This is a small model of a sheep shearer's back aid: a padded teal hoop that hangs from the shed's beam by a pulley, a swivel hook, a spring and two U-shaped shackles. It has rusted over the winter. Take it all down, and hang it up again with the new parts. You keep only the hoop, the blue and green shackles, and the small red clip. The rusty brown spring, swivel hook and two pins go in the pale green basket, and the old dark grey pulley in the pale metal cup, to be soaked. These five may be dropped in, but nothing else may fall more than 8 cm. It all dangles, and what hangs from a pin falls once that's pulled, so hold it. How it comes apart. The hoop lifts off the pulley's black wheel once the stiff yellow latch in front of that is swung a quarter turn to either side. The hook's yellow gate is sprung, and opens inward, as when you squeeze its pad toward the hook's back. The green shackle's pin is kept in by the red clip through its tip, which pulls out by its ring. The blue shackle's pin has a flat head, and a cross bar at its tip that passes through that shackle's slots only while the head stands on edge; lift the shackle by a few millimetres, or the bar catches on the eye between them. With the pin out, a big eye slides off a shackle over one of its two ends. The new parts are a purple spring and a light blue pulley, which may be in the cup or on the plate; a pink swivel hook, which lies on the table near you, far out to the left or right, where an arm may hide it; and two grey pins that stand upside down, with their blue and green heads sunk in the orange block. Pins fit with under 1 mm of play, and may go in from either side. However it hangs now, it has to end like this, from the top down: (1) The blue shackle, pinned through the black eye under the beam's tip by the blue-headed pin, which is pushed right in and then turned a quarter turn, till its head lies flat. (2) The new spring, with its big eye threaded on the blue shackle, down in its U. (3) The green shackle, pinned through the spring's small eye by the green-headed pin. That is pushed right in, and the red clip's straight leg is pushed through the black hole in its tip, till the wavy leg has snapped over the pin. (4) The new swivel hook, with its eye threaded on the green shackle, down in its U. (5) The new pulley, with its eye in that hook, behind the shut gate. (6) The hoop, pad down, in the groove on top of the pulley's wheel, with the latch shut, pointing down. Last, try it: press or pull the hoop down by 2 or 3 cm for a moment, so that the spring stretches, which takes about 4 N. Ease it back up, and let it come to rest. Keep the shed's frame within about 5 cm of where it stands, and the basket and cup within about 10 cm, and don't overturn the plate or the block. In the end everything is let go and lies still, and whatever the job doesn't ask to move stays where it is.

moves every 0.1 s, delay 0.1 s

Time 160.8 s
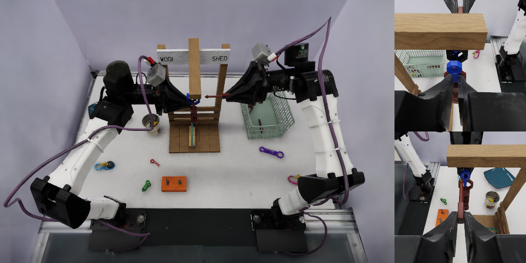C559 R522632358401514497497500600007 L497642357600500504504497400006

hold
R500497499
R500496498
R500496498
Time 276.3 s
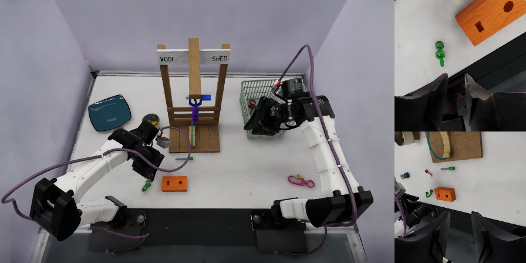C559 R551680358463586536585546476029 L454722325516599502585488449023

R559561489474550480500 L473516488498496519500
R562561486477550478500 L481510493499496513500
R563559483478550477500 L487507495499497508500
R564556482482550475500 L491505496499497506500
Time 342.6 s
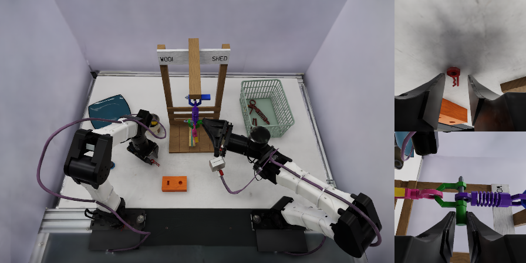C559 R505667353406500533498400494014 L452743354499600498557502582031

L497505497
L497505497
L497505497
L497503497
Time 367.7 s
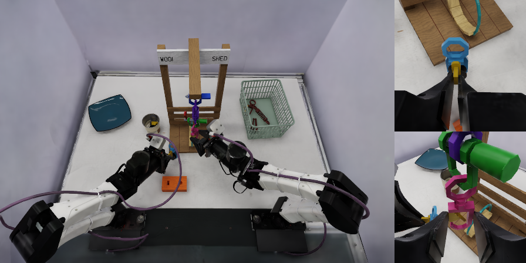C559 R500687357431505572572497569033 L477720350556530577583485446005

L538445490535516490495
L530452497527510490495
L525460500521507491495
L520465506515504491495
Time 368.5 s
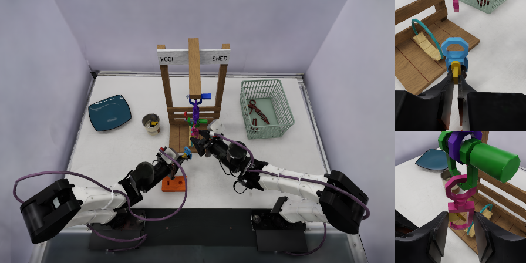C559 R500687357431505572572497569033 L488716348569513571572499431005

L514463510510501490495
L512462510509500489495
L511462509509500489495
L512463508509501490495
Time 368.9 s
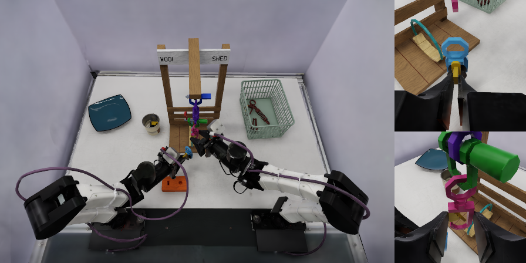C559 R500687357431505572572497569033 L489716348569513571572500431005

L511464508509501490495
L510467507508501491495
L507476504506501493495
L503487501504501496495
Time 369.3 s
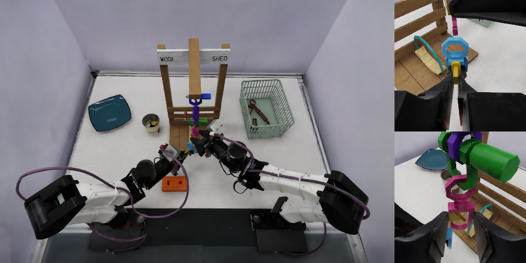C559 R500687357431505572572497569033 L492708350570503572572499430005

L501494500
hold
hold
L499503500
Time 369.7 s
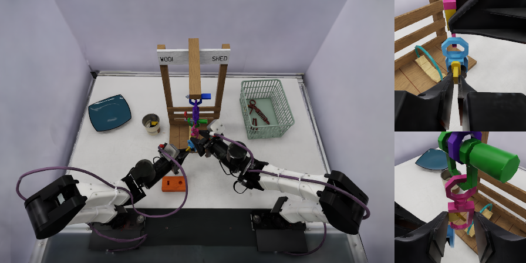C559 R500687357431505572572497569033 L492706350570500571571499430005

L499503500
L499504500
L499503500
L499503500
L499503500
L499503500
L499503500
L500502500
L501501501
L501501503
L502500504
L504499506
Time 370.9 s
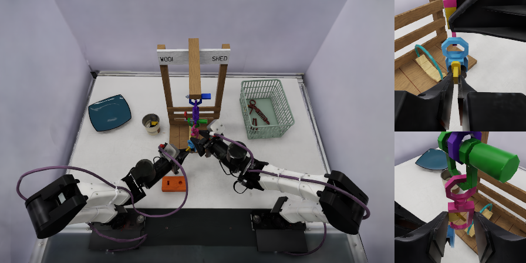C559 R500687357431505572572497569033 L492707351570501572572499430005

L506497507
L508494507
L508491507502500497495
L507489506502500497495
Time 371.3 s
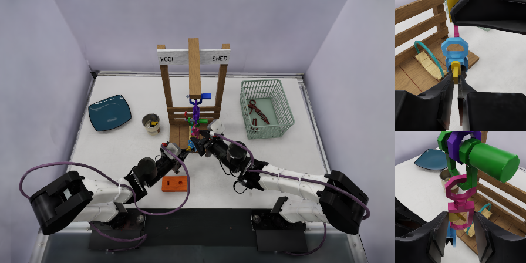C559 R501687357432505573573497568033 L493709352570504572572499430005

R498500498 L507490506502500497495
R497500497 L506490505502500497495
R498501497 L506490505502501497495
R497500497 L505490504502501497495
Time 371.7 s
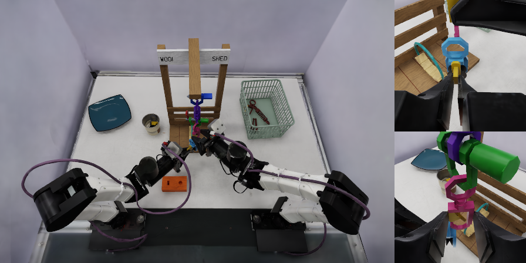C559 R501687358433505574574496567033 L494709353570503572572499430005

R497500496 L505490504
R497500496 L505490503
R497500496 L505490503
R496500496 L504490503
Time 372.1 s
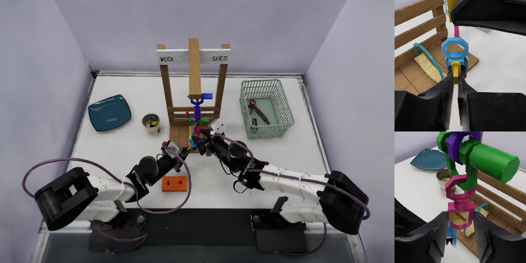C559 R501687358434505575574496567033 L494709353570503571571499430005

R496500496 L504490503
R496501496 L503490502
R496501496 L503490502
R495501495 L503491501
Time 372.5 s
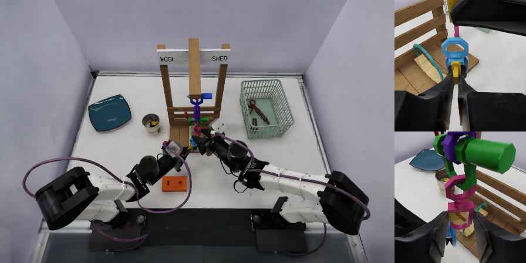C559 R502687359434505575575496566033 L494709354570503571571499430005

R495501495 L502491501
R495501495500497500490 L502491501
R495501495 L502491501
R495501495499497500490 L502492501
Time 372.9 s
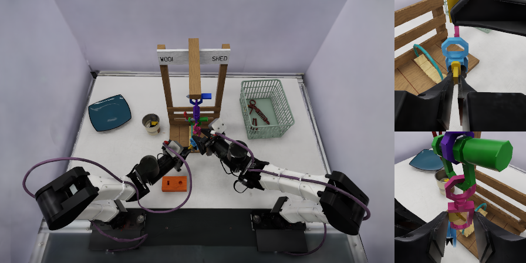C559 R502687359434505575575496566033 L494709354570503571571499430005

R495502495499497500490 L502492501
R495502495499497500490 L502492501
R495502495499497500490 L502492501
R495502495499497500490 L502492501
R495502495499497500490 L502492500
R495503495499497500490 L502493500
R495503495499497500490 L501493500
R495503495499497500490 L501493500
R495503495499497500490 L501493500
R495503495499497500490 L501493500
R495503495499497500490 L501493500
R494503495499497500490 L501494500
R494503495499497500490 L501494500
R494503495499497500490 L501494500
R494503495499497500490 L501494500
R494503495499497500490 L501495500
R494503495499497500490 L500495500
R494503494499496500490 L500495500
R494503494499496500490 L500496500
R494503494499496500490 L500496500
R494503494499496500490 L500496500
R494503494499496500490 L500496500
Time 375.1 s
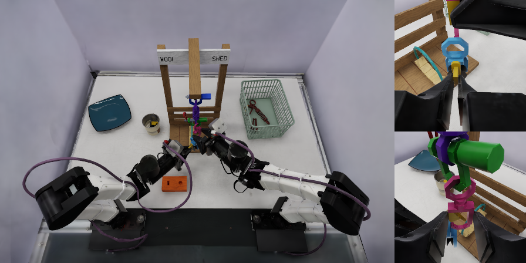C559 R502686359434504575575496566033 L495708354570502571571499430005

R494503495499497500490 L500497500
R494503495499497500490 L500498500
R495503495499497500490
R500503501 L498505498
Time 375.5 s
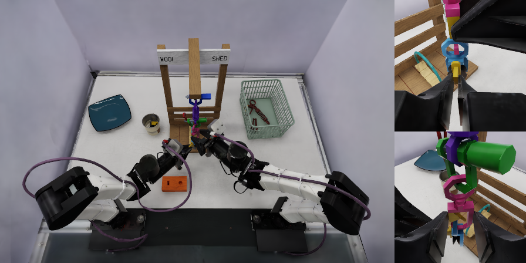C559 R499686356430504571571497571033 L496706354570499571571499430006

R505504507499504499490 L498505498
R505504506499504499490 L498506498
R505504506499504499490 L498505499
R505504506499504499490 L498505499
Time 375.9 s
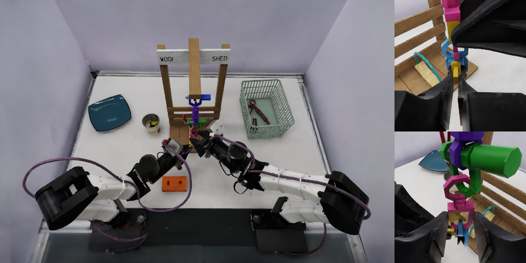C559 R499686356430504571571497570033 L496706354570500571571499430006

R505504506499504499490 L498505499
R505504506500503499490 L498505499
R505503505500503499490 L499506499
R505502505500503499490 L499508499
R505502504500503499490 L500510499
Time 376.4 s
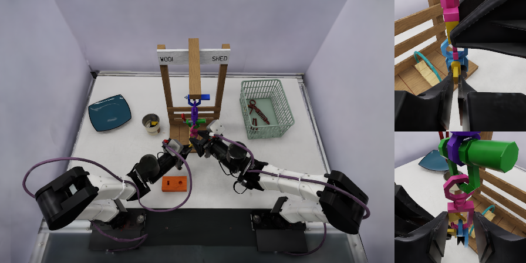C559 R499686356430504571571498570033 L495706354570500571571499430006

R504502504 L499513499
R503502502 L499514499
R502501501 L498515499
R502501501 L497515499
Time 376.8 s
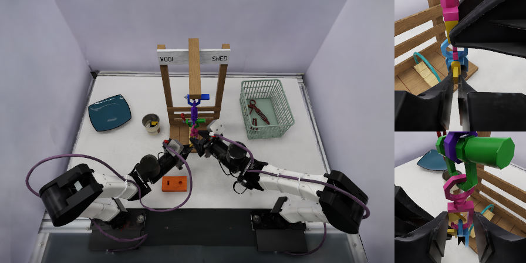C559 R500687357431505572572497569033 L496707355570498571571499430005

R502500501 L497515498498499502495
L496516498497499503495
L496515497497499503495
L496515497497499503495
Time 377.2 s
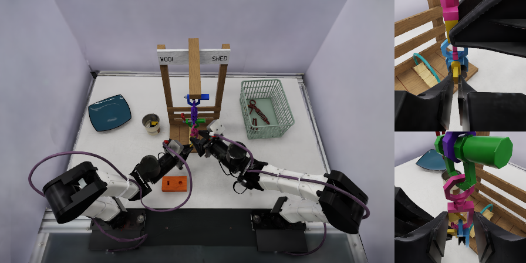C559 R500687357431505572572497569033 L496707355570497571571499430005

L496516497497499503495
L496515497497499503495
L497515497497499503495
L497515497497500504495
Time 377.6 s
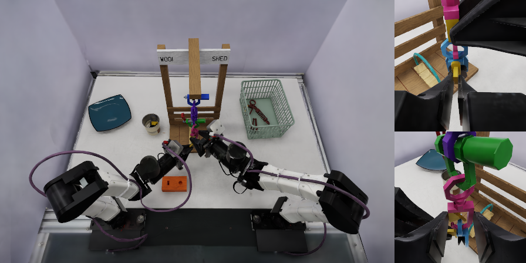C559 R500687357431505572572497569033 L496707355570496571571498430005

L498514498497500504495
L499511498497500503495
L500508499498500503495
L500506499
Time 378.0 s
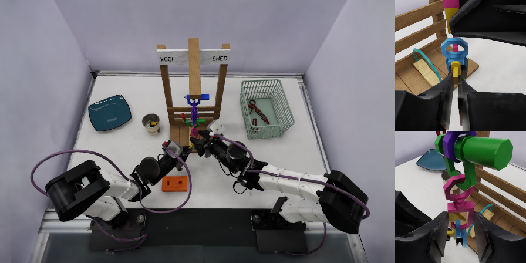C559 R500687357431505572572497569033 L495709355570498572572499430005

L500506500
L499505500
L500503500
hold
